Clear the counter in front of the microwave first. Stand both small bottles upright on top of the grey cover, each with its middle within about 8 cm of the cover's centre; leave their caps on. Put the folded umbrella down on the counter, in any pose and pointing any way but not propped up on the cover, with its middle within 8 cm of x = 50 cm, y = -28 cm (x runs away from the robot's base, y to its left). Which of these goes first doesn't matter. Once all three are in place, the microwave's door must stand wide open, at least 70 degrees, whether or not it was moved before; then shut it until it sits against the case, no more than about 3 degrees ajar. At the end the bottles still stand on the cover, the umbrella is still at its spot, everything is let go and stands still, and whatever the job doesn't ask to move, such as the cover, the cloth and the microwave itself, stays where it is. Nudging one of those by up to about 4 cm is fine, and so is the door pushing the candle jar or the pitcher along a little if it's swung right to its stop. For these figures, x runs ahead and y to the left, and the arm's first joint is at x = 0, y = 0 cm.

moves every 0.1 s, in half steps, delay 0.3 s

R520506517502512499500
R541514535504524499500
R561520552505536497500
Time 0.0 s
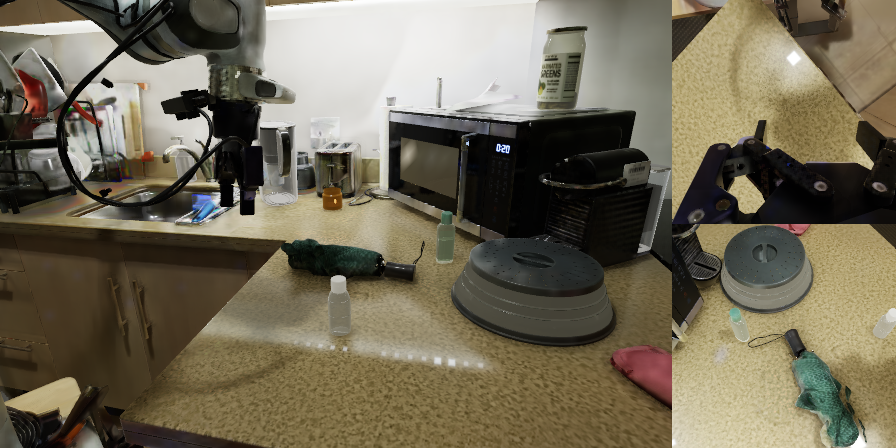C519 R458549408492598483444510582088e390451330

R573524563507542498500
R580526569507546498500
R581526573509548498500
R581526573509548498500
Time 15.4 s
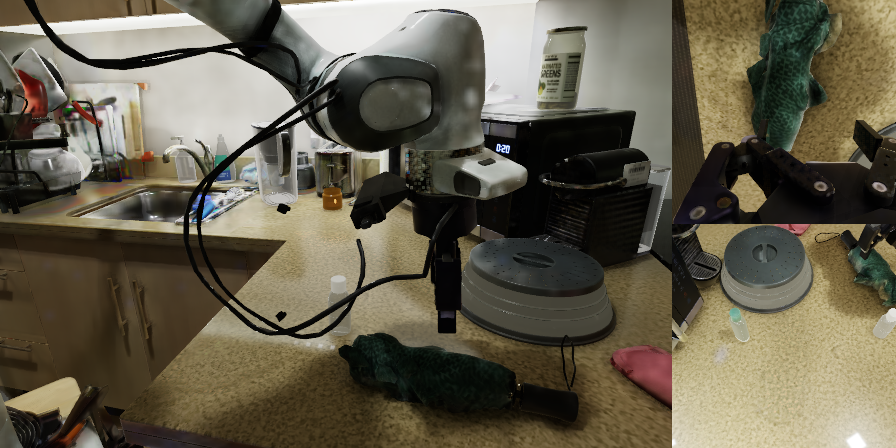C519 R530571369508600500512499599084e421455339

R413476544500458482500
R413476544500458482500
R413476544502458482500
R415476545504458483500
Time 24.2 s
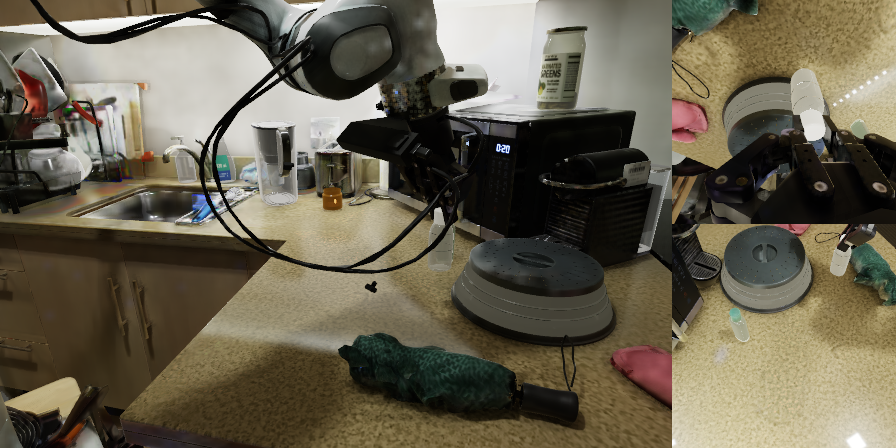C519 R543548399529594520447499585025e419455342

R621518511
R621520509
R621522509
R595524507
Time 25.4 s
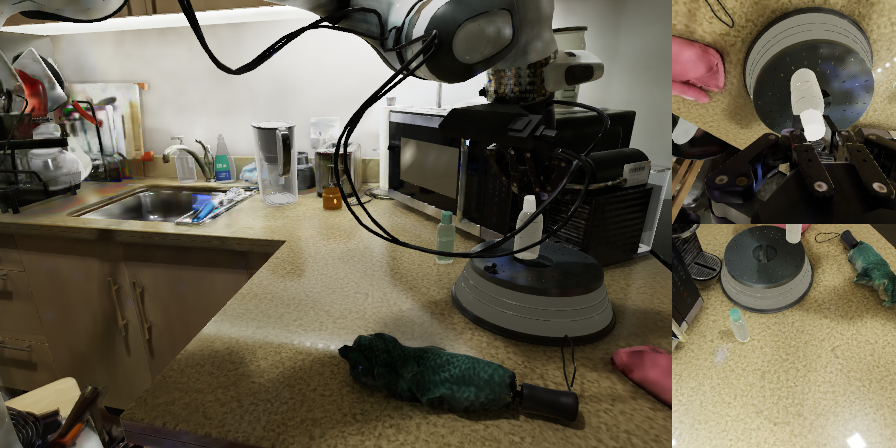C519 R575546402529594519447499585025e443468352

R529544501
R529544501
R527544498
R527540498
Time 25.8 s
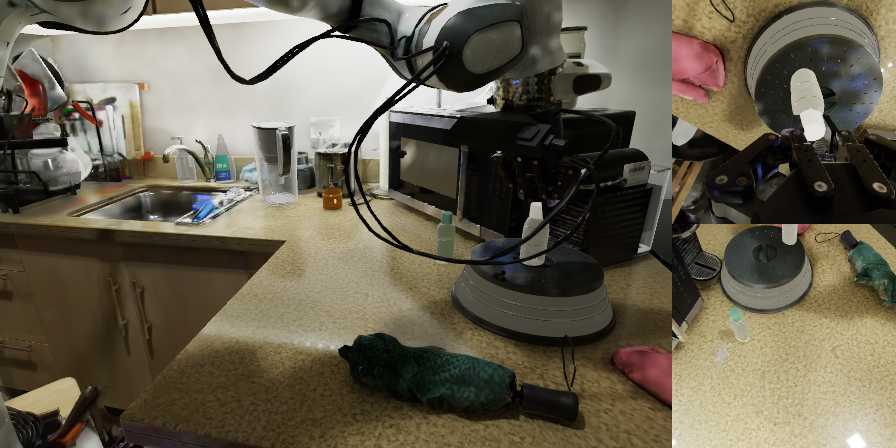C519 R577549402529594518447500585025e445471353

R525534500
R523530499
R520526501
R520526501
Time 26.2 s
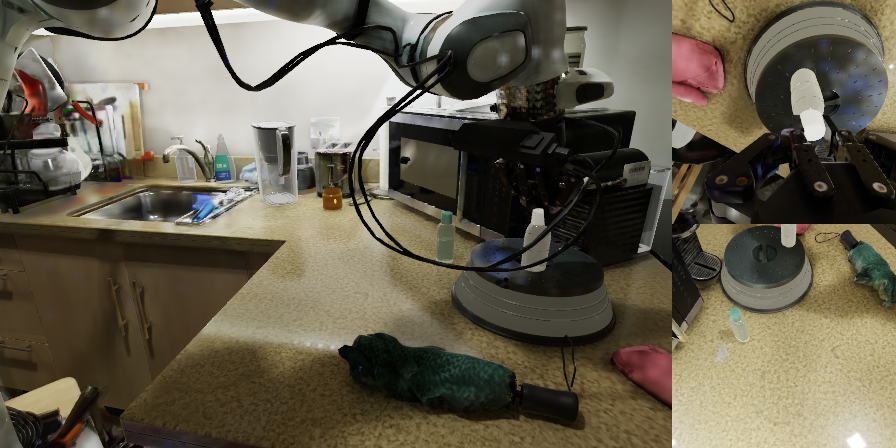C519 R578552402528594518447499585025e447472354

R520526501
R518524500
R515518499
R510508500
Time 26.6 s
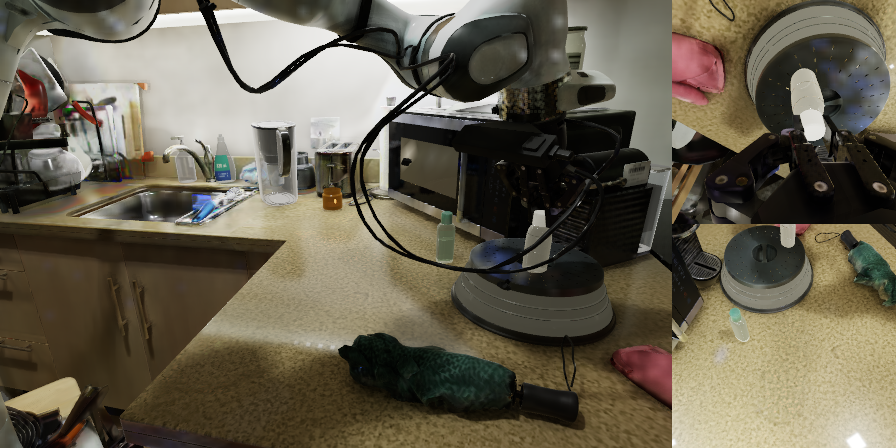C519 R578552402528594518447499585025e447472354

R504504501
R500504500
R498504500
R498504500
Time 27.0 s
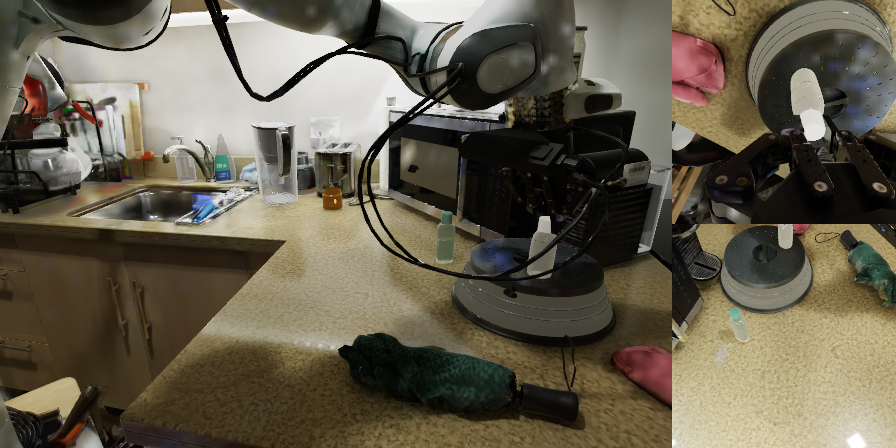C519 R581554402528594518447499585025e449474354

R498504500
R498504500
R496504499
R496504499
R496504499
R496504499
R496504499498500500535
R496504499498500500535
R496502499498500500535
R498496500498500500526
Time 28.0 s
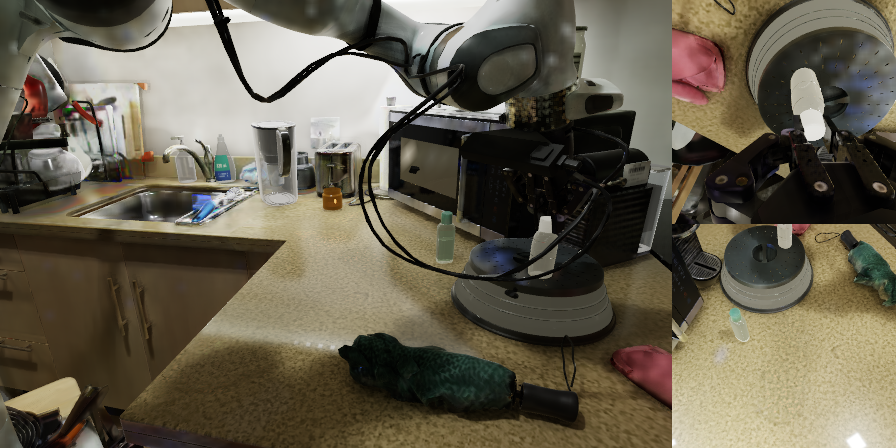C519 R581555402528594519447499585025e450475354

R491462494499500498517
R484434490499500498507
R470420505
R454414522
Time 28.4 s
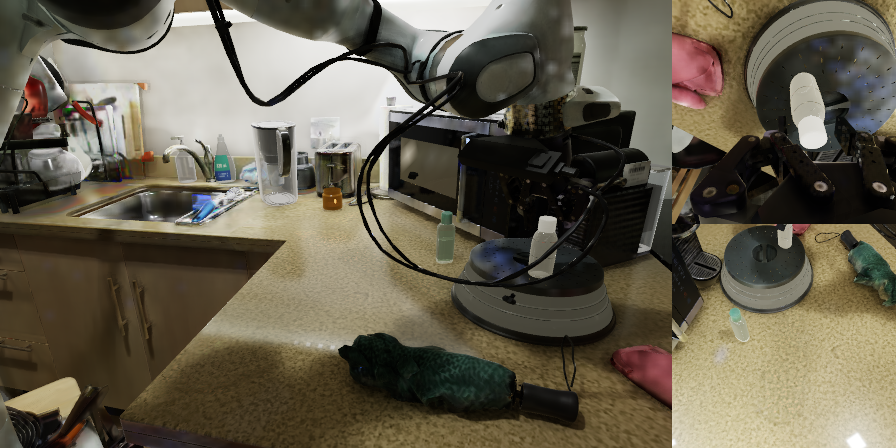C519 R581557402528594518447499585060e449474354

R441438547
R435466564499500506500
R435490573499500506500
R440504576499500506500
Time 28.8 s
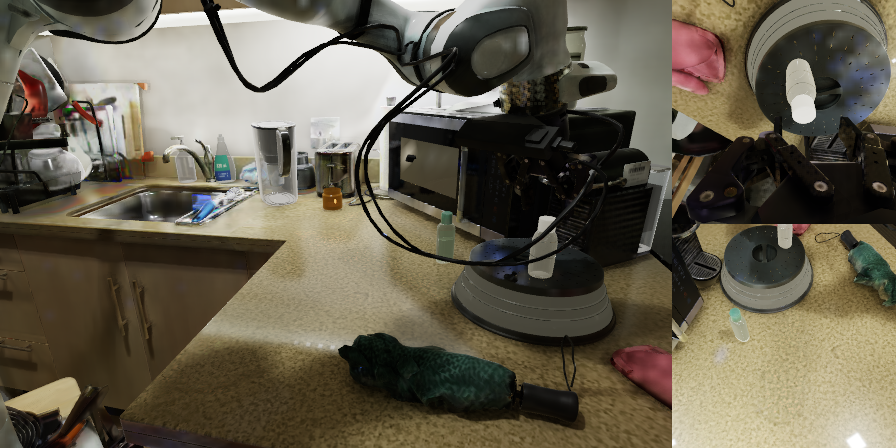C519 R579547406531593519447501585060e447472355

R444510575
R451510574499500504500
R457512574
R461516575500500502500
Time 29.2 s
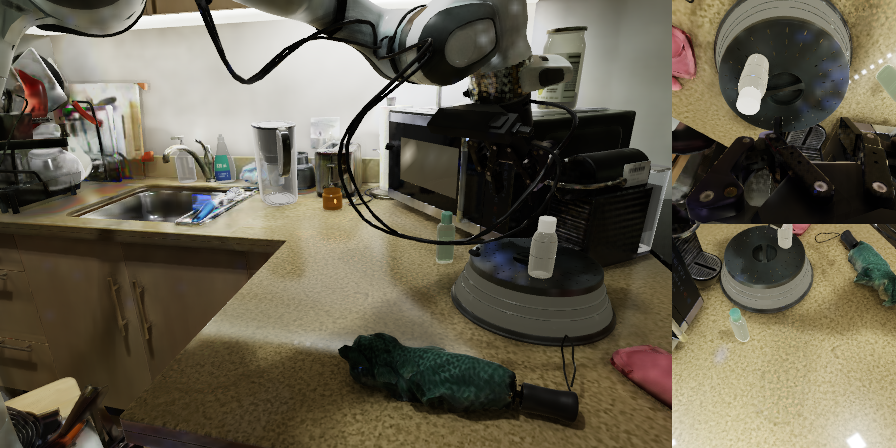C519 R571547419529594519445500584060e444471358

R467522576
R468526579498500500500
R472526580
R474526582
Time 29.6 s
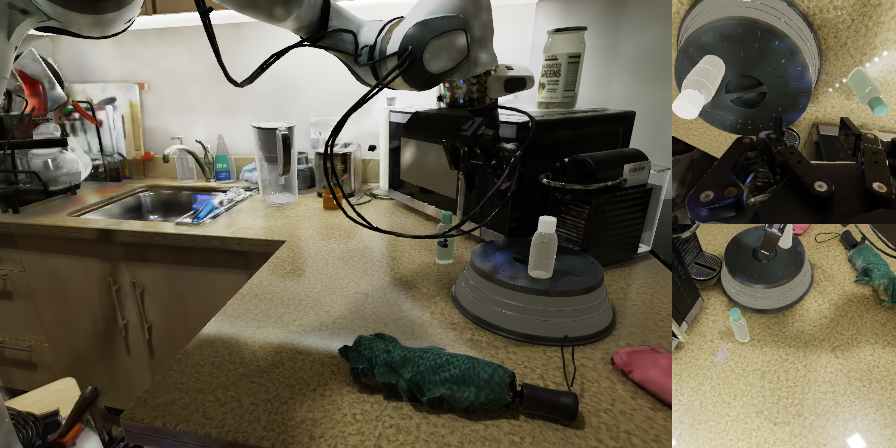C519 R564549430527594519444499583060e442471361

R479522577500500498500
R485516570
R492510558
R501502537
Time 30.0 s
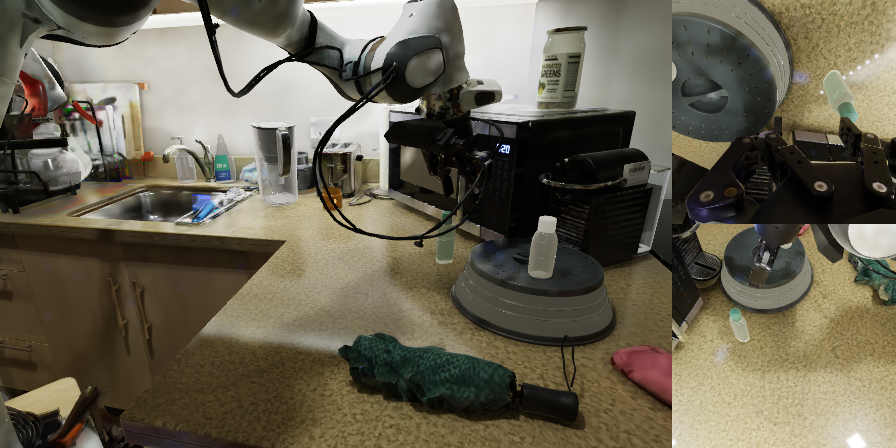C519 R557555444527594519443499582060e441473366

R505500530
R506498526
R505498528
R503498528
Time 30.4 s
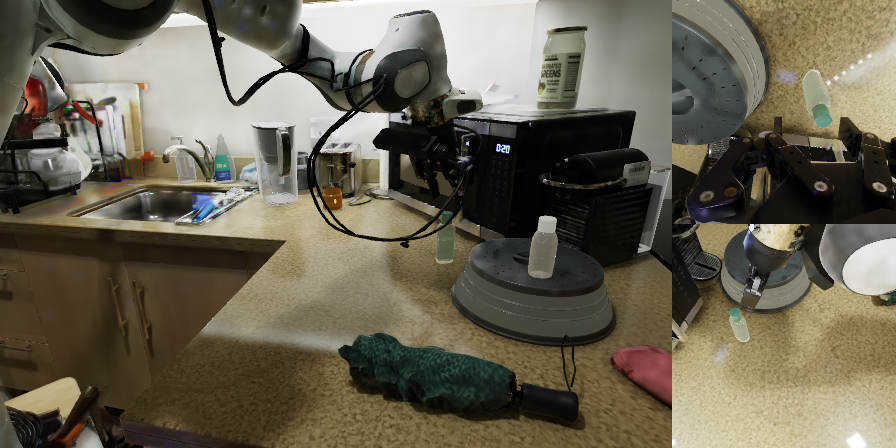C519 R554558451527594520442499582060e441475369

R504498526
R504498524
R505498522
R505498522500502500500
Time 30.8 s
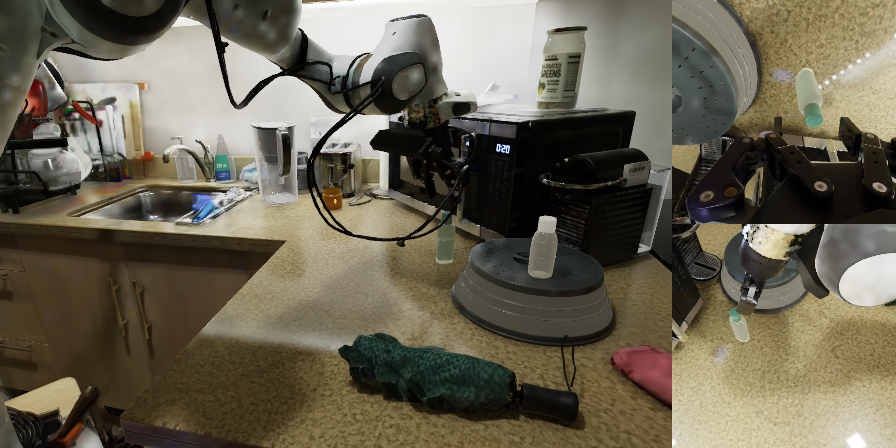C519 R553559455527594520442499582060e442476370

R508496516
R510494511
R511494507
R509492504
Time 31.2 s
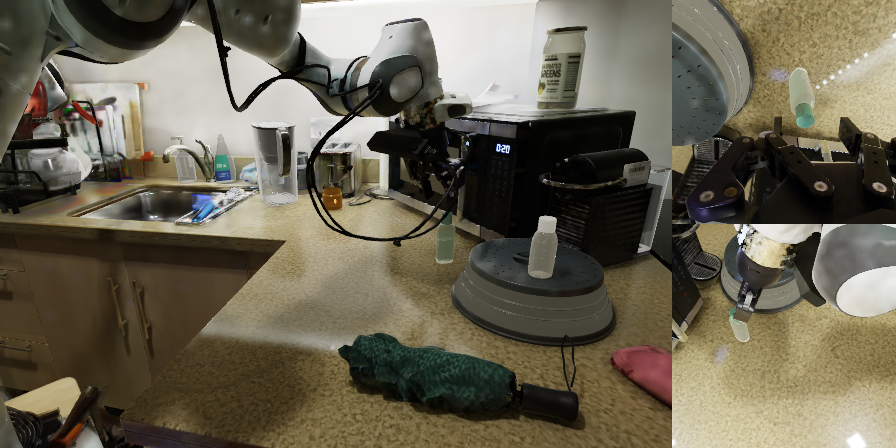C519 R552560457527594520442499582060e442477371

R509492504
R510492502
R508494502
R504496499
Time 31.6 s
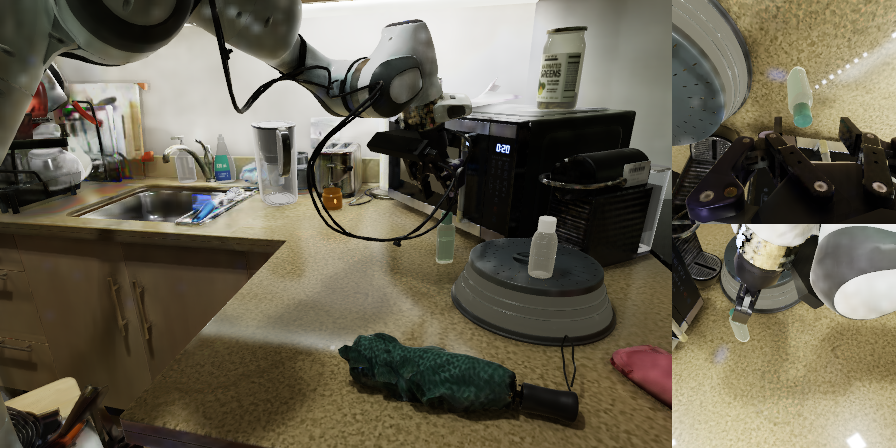C519 R552560458527594520442499582060e442478372

hold
R499500496
R499500496
R499500496
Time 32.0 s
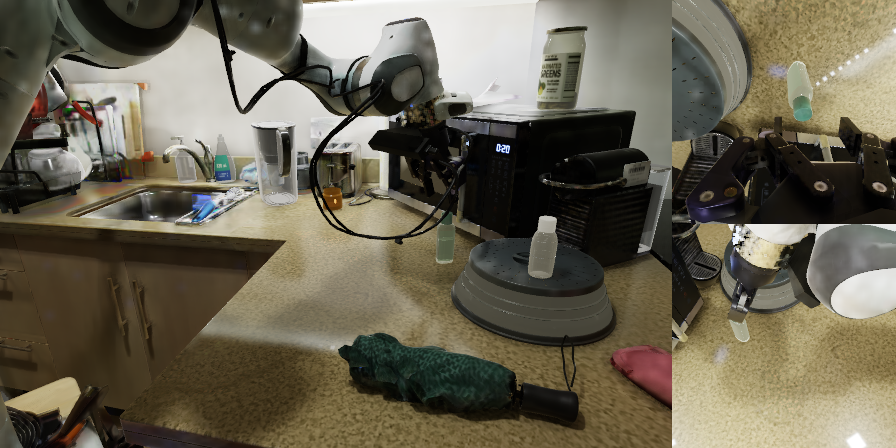C519 R553559459528594520443499582060e442478372

hold
hold
hold
hold
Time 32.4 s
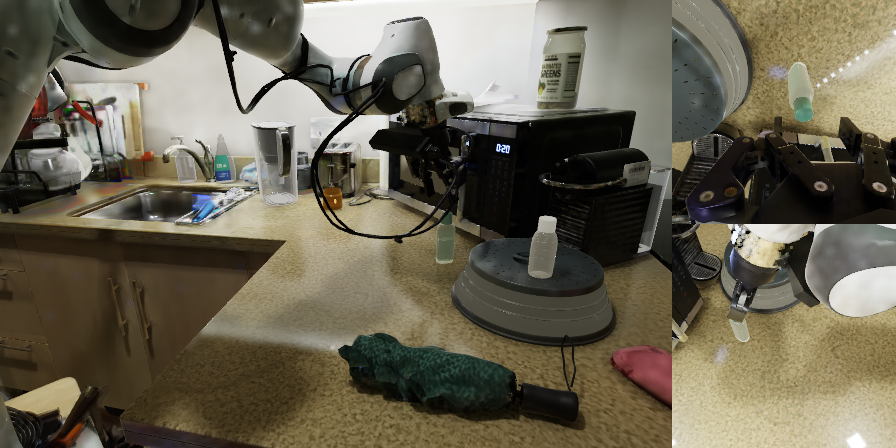C519 R553559458527594520443499582060e443479372

R505520503
R510536509
R514548510
R516540512
R517534514
R519526515
R518522517503498495500
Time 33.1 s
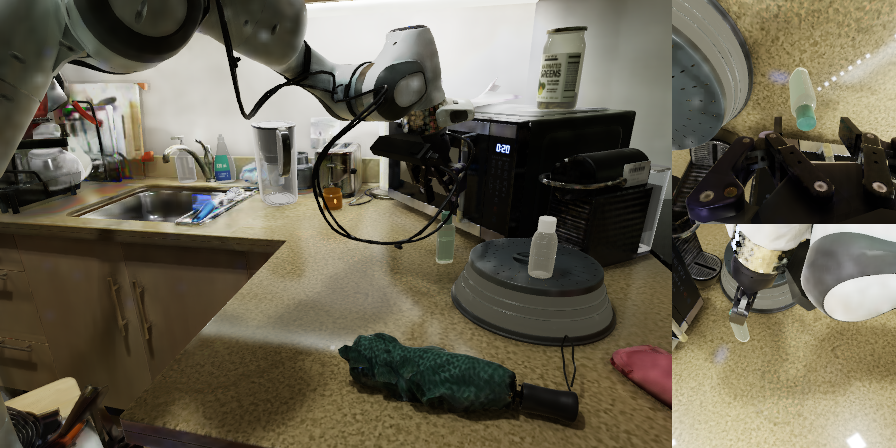C519 R554565458526595518443500582060e444481373

R517520516503498495500
R517518516503498495500
R517518514505498495500
R515516514505498495500
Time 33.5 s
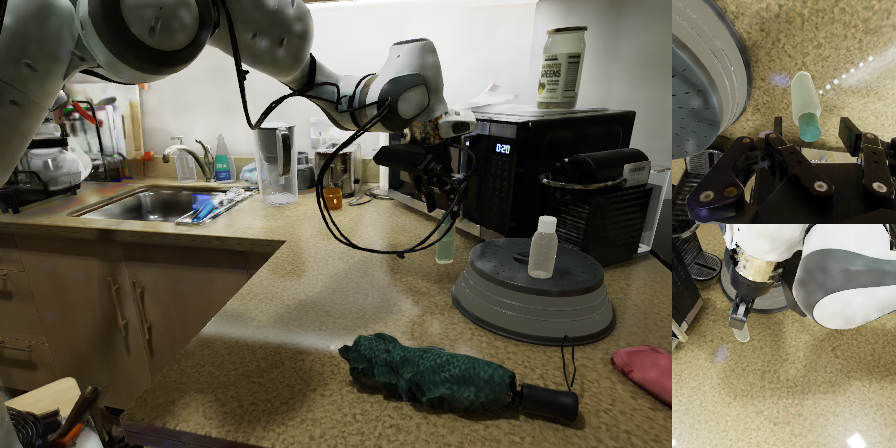C519 R555569459526595517443500582060e446483375

R515516514505498495500
R511510513
R511504513
R509500513
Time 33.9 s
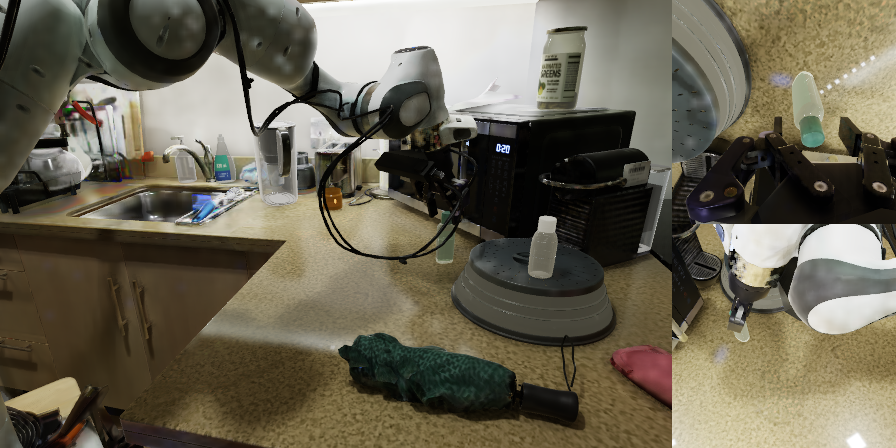C519 R556571459526595517443500582060e447485375

R508498510
R508498510
R506500510
R504500507
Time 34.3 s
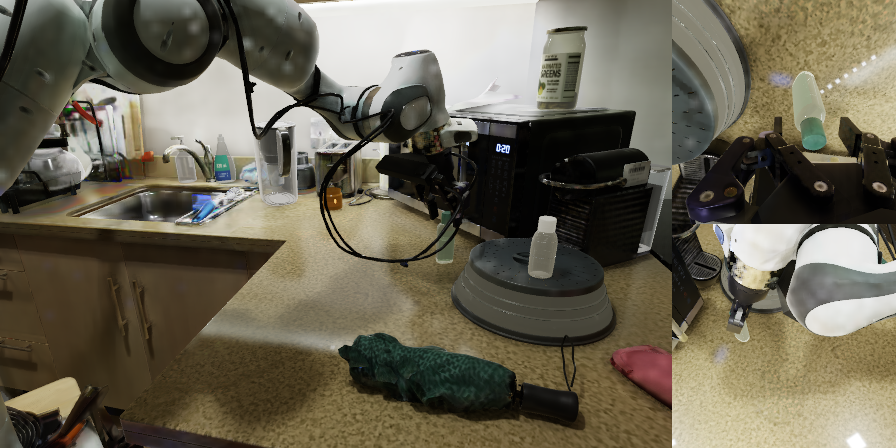C519 R556572460526595518443500582060e447486376

R503502505
hold
hold
hold
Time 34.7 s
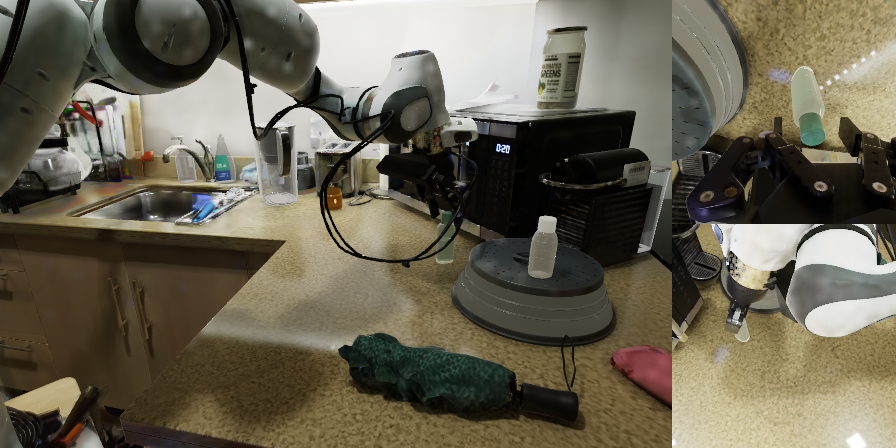C519 R557572461527594519443500582060e447486376

hold
hold
R498498500500500502460
R498498500500500502460
